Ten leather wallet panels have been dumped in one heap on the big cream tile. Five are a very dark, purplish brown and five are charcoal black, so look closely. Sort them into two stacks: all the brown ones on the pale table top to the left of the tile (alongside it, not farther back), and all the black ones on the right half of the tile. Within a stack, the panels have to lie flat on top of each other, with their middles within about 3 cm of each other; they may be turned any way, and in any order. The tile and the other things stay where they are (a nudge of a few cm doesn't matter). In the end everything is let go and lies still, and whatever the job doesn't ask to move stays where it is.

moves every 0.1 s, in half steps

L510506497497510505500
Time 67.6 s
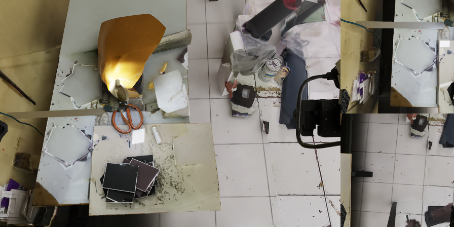C566 R577624307494589545600504506094 L405623298498588547600499505094

L519514495492522508500
L533522491489536513500
L540530487484546517500
L543536484483550519500
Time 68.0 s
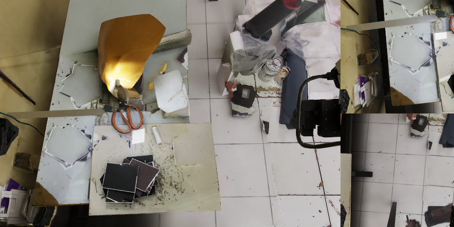C566 R577624307494589545600504506094 L411625298502590544599503489094

L542536480481552522500
L543540475479552522500
L542542474479552521500
L544544471479554521500
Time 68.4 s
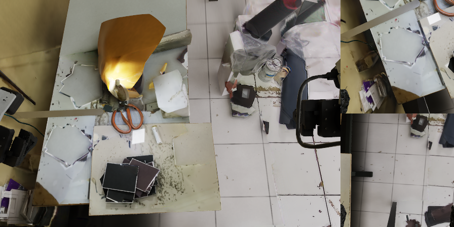C566 R577624307494589545600504506094 L420630297506592538592510463094

L546546471478554519500
L550546469480554518500
L552546469480554518500
L555548468482556516500
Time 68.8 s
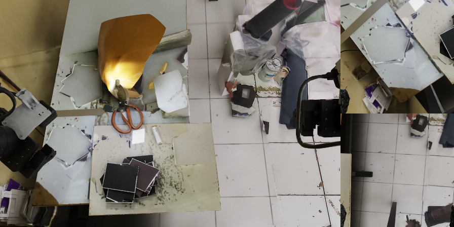C566 R577624307494589545600504506094 L430636294509595529577511438094

L556548472483556515500
L559550473485556513500
L562550476487556512500
L565550482490554509500
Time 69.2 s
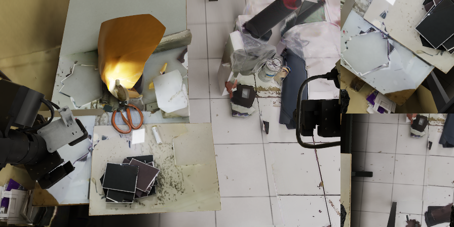C566 R577624307494589545600504506094 L441643289511598518556509418094

L568550483492556508500
L570550484491556507500
L570550484493556504500
L547536491494540502500
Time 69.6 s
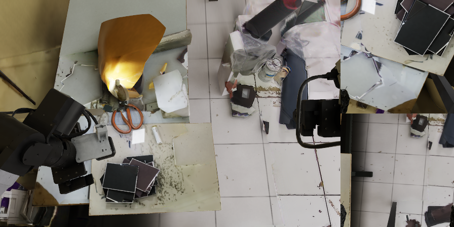C566 R577624307494589545600504506094 L452651286512599511531507405094

L549538488494540500500
L552538485493540498500
L547536483491538498500
L545536481491536496500
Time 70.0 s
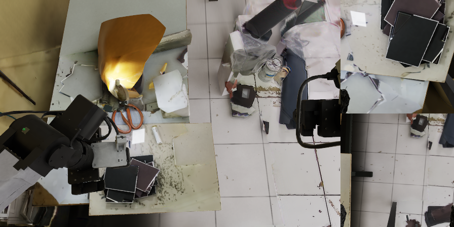C566 R577624307494589545600504506094 L459656285513599507515505401094

L539530485493532496500
L537530483493532496500
L532528483493528498500
L525524485493524498500
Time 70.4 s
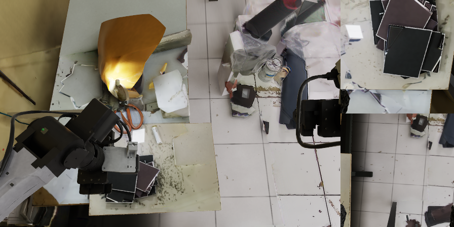C566 R577624307494589545600504506094 L465660284515599505502504400094

L521520486491520498500
L518518484491520498500
L518518482491520498500
L518518482493520498500
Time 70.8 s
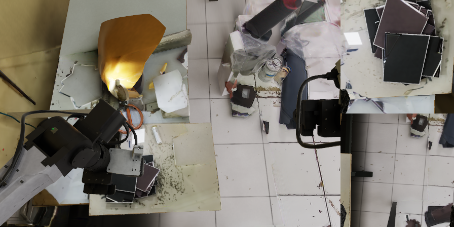C566 R577624307494589545600504506094 L467662284516599503495504400094

L516518483491518498500
L510516485491514498500
L506514484492510500500
L504510484492508500500
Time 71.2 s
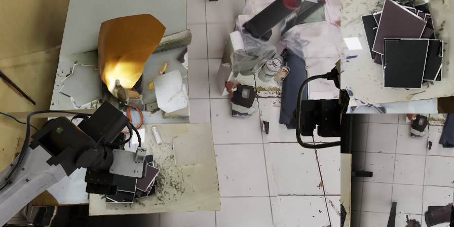C566 R577624307494589545600504506094 L469663284517599502491504400094

L501508483492508500500
L501508483492508500500
L501508483492506500500
L500508485494506500500
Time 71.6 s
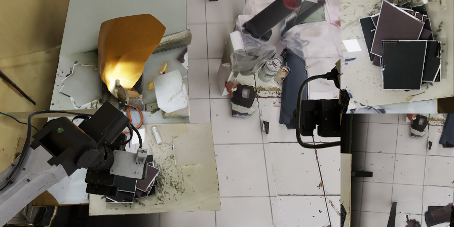C566 R577624307494589545600504506094 L469663283518598501489502401094

L499506490494504502500
L500502494
hold
L499498496
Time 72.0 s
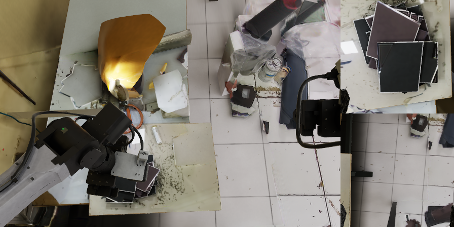C566 R577624307494589545600504506094 L470664282517598498487501401094

L498496499
L498496499
L498496499
L498496499
L498496499
L498496501
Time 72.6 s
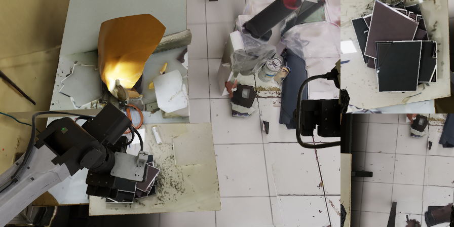C566 R577624307494589545600504506094 L469665282517599498487500401094

L499496502
L501496502
L501496504
L497512503501498498500
L493528504
L492558502500500494500
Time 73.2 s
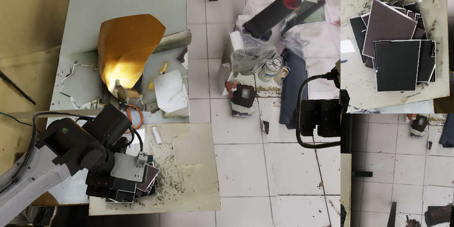C566 R577624307494589545600504506094 L469666281516599496487498401094

L492580502501500489500
L496570507503500489500
L505558517508500485500
L514546521510500485500
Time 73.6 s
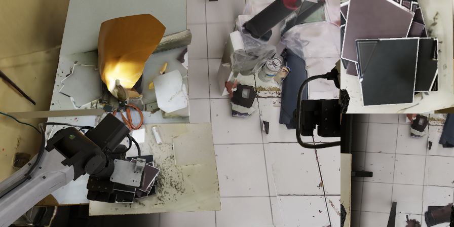C566 R577624307494589545600504506094 L467677280517598494487496401094

L511548516509500487500
L508538514507500490500
L506536513506500492500
L506534513505498495500
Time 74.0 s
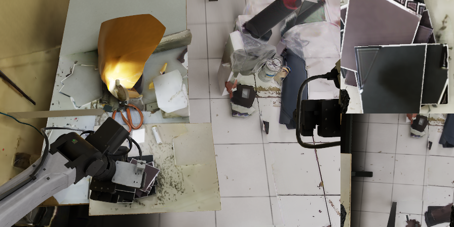C566 R577624307494589545600504506094 L468682280520598496486499401094

L503536510503498495500
L502534508
L500534506
L500532506
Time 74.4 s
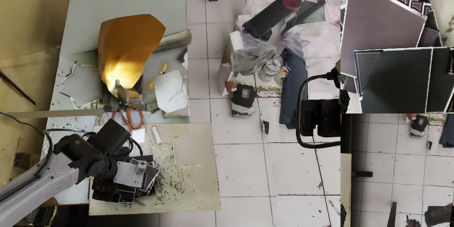C566 R577624307494589545600504506094 L468684281521598496486499401094

L499530504
L499528504
L499526502
L497524503
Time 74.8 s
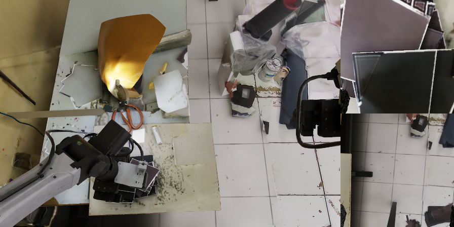C566 R577624307494589545600504506094 L468686281521598497486500401094

L496522501
L497520503
L496518501
L496518501
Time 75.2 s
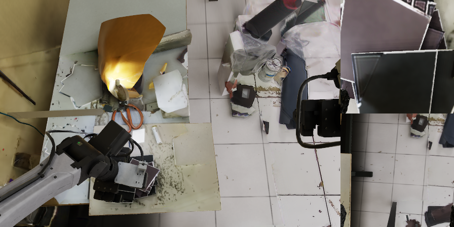C566 R577624307494589545600504506094 L468687281521598497486500401094

L496518501
L496514501
L501508502
L503502503
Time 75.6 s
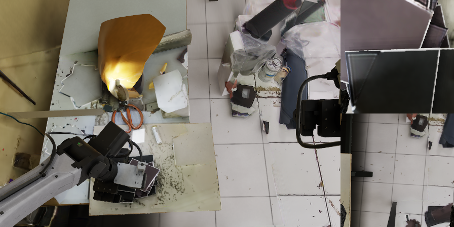C566 R577624307494589545600504506094 L468688281522598496487499401094

hold
hold
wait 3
L499500502
L500500508
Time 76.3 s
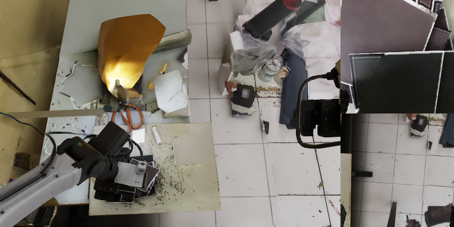C566 R577624307494589545600504506094 L468689282522597497487500401094

L500500508
L500496508
L504492507502500499469
L504490507504500499469
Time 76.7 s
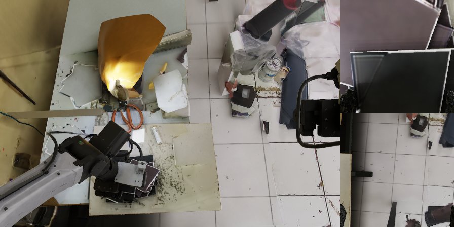C566 R577624307494589545600504506094 L468690282521598496487499401071

L504490507504500499484
L504492507
L504490507
L504492507
L504492507
L504492505
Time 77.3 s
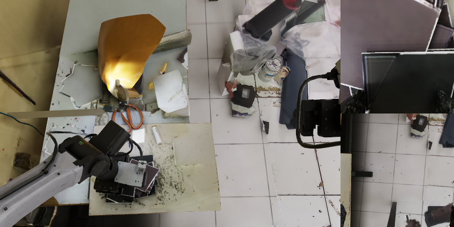C566 R577624307494589545600504506094 L468689282522598496487499401063

L504492505
L501494504
L501496502
hold
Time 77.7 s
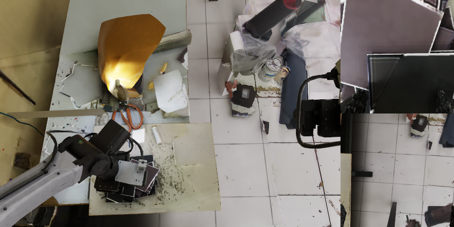C566 R577624307494589545600504506094 L468689283522597497487500401063

hold
L498498501500500500528
L498498501500500500527
L500498500500500500514
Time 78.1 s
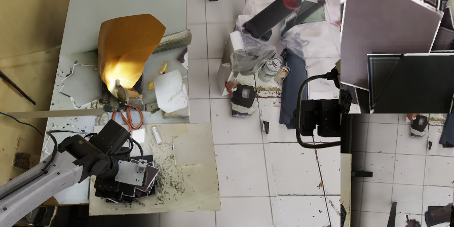C566 R577624307494589545600504506094 L468689283522597497487500401090

hold
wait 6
L498488499
L498478499
L498476499
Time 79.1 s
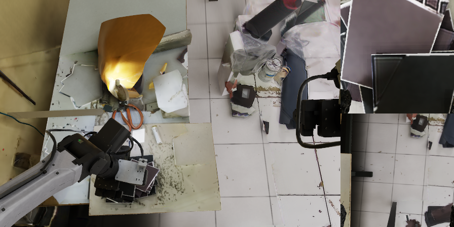C566 R577624307494589545600504506094 L469687283523597498487501401091

L495482495
L494494493
L493502491
L494508493
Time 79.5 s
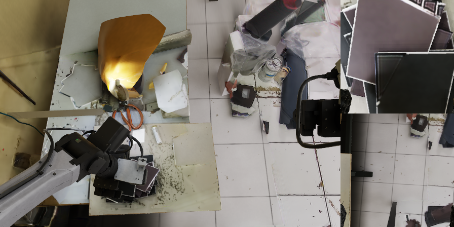C566 R577624307494589545600504506094 L469686283523597498487501401091

L496514495
L496514495
L495514495
L496512495
L496512495
L496514495
L496512495
L496512495
L496512495
L496512495
L498508499
L500506500
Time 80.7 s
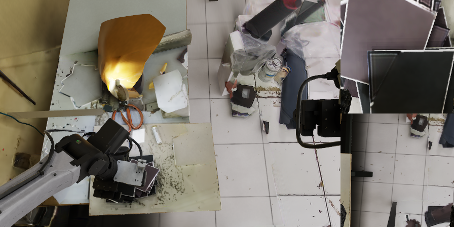C566 R577624307494589545600504506094 L468687282522598497487500401091

hold
hold
hold
L499506498
L499510498
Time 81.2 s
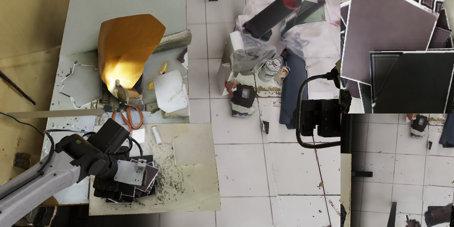C566 R577624307494589545600504506094 L468687282522597497487500401091

L499514498
L499514498
L500510500
L501504502
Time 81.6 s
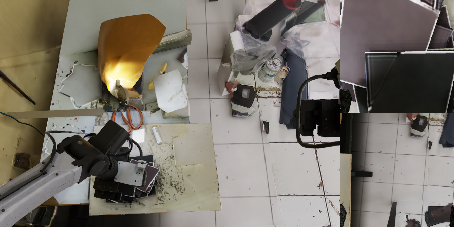C566 R577624307494589545600504506094 L468688282522597497487500401091

hold
hold
hold
hold
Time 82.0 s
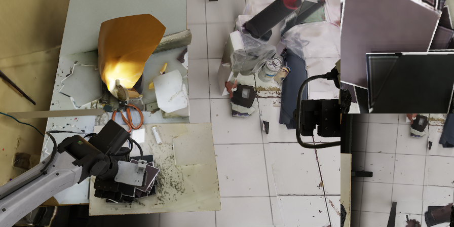C566 R577624307494589545600504506094 L468689282522597497487500401091

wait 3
L501488502
L501478502
L499474496
L498472492
L499474488
L498476484
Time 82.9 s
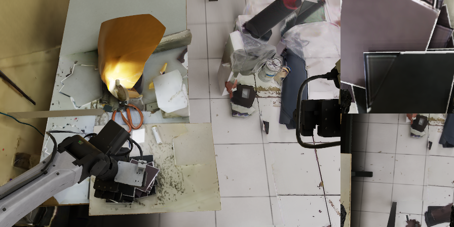C566 R577624307494589545600504506094 L468689282522598496487499401091

L500482485
L499488488
L496490487
L497490488
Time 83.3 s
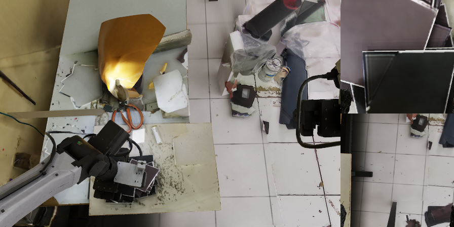C566 R577624307494589545600504506094 L468689282522598496487499401091

L499488490
L500488492
L500486492
L500486492
L500488492
L498492492
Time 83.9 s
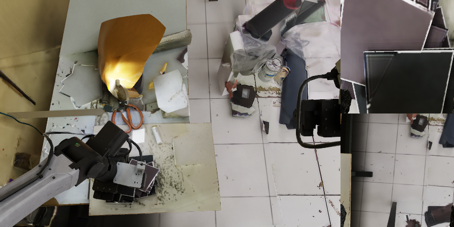C566 R577624307494589545600504506094 L468687281523597498487501401091

L496498493
L496500495
L496500495
L497500497
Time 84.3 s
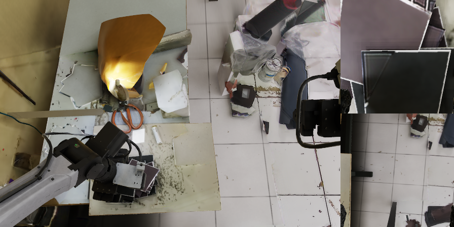C566 R577624307494589545600504506094 L468687281523597497487500401091

hold
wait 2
L500504500
L501508502
L501510502
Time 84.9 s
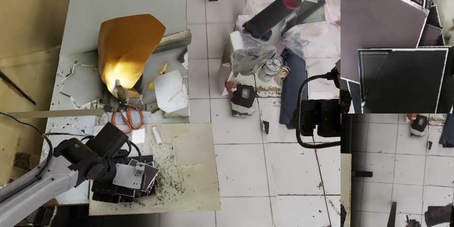C566 R577624307494589545600504506094 L467687280522597497487499401091

L502512501
L503510503
L504508507
L507506509
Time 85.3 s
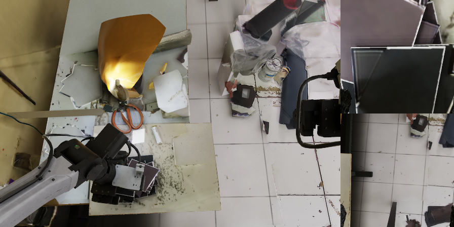C566 R577624307494589545600504506094 L467688279521598496487498401091

L507506509
L507506509
L507506509
L506506507
L504504505
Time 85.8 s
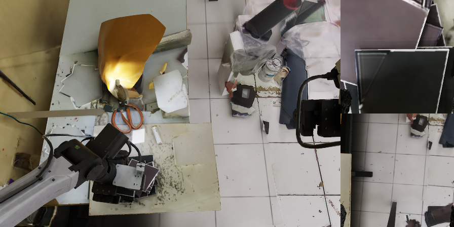C566 R577624307494589545600504506094 L467688280522597497487500401091

L501504504
L500504500
L500504500
L498504501
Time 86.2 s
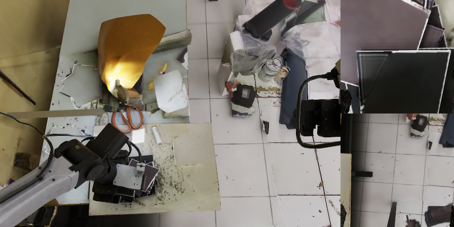C566 R577624307494589545600504506094 L467688280522597497487500401091

L498504499
hold
hold
hold
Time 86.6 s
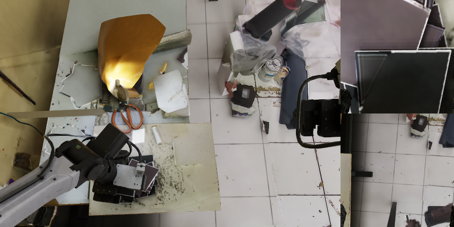C566 R577624307494589545600504506094 L467689280522597497487500401091

L500500500500500500472
L500500500500500500472
L500500500500500500486
hold
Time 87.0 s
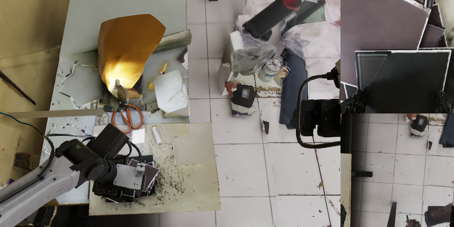C566 R577624307494589545600504506094 L467689280522597497487500401063

hold
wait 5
L500500500500500500528
L500500500500500500528
L500500500500500500514
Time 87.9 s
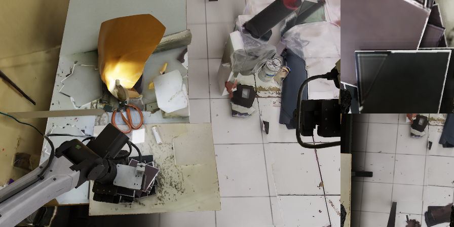C566 R577624307494589545600504506094 L467689280522597497487500401091

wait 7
L500490500
L498478501
L501476502
L501474502
L501476504
L501478504
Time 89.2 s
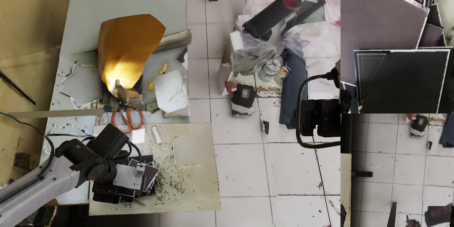C566 R577624307494589545600504506094 L467689280522598497487499401091

L501484504
L501490504
L501490504
L501490504
L501490504
L501490504
L501490504
L503490503
L503490503
L502490501
L500492500
L499494498
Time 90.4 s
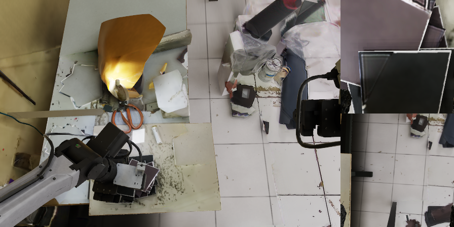C566 R577624307494589545600504506094 L468688280522597497487500401091

L499496498
L500496500
hold
hold
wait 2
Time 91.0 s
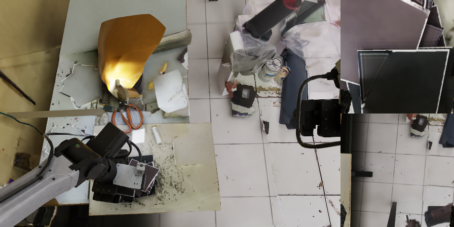C566 R577624307494589545600504506094 L467688280522597497487500401091

hold
L500502500
L500508500
L500510500
L500514500
L500514500
L502514499
L500514500
L500514500
L500512500
L500514500
L500512500
L499514498
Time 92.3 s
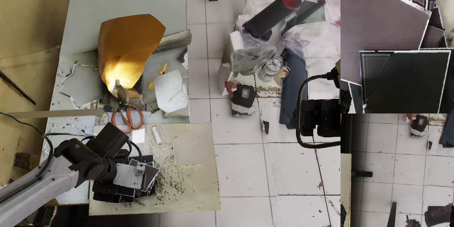C566 R577624307494589545600504506094 L468688281523597498487500401091

L499512496
L499508496
L499506498
L499504498
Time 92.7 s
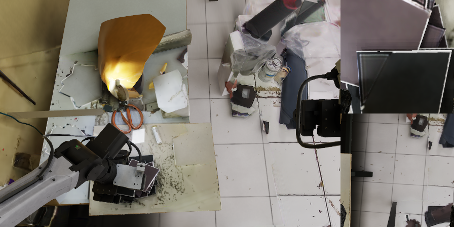C566 R577624307494589545600504506094 L468688280523597498487500401091

L498504499
L498504499
L499504498
hold
hold
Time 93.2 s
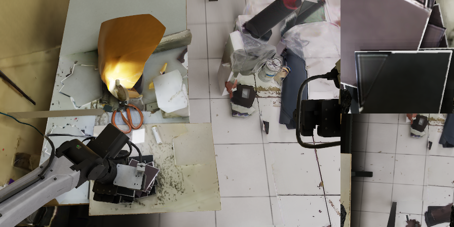C566 R577624307494589545600504506094 L467689280522597497487500401091

hold
hold
L500500500500500500472
L500500500500500500472
L500500500500500500486
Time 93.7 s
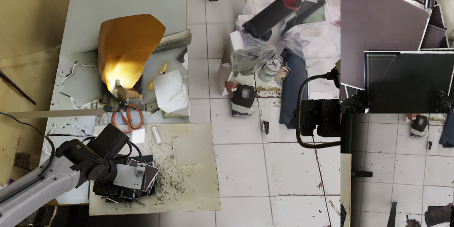C566 R577624307494589545600504506094 L468689280522597497487500401063

hold
hold
hold
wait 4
L500500500500500500528
